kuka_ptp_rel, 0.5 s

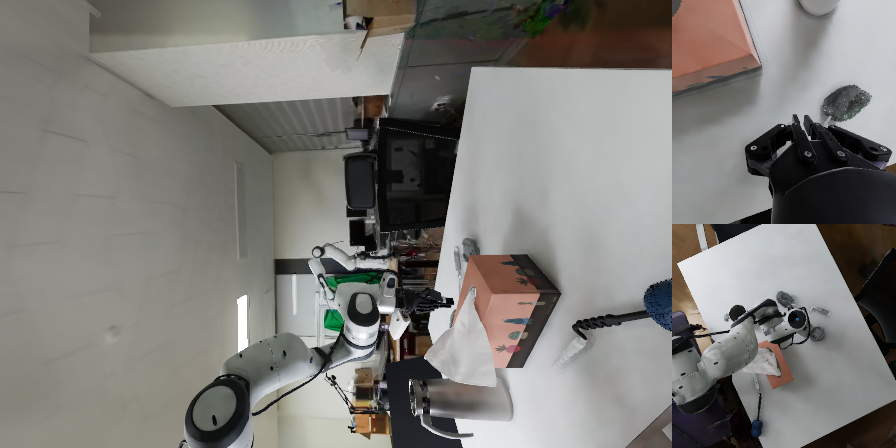R joints -9 45 15 -102 -5 147 19, 651 74 94, 1 11 -99, 25 96 11, 13. Camera 97 -619 368, 82 57 7, 5 6 -100

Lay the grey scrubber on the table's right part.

PTP_REL {A1 15.13, A2 2.67, A3 -11.28, A4 4.86, A5 -3.74, A6 3.23, A7 21.58}
GRIP(17.3)
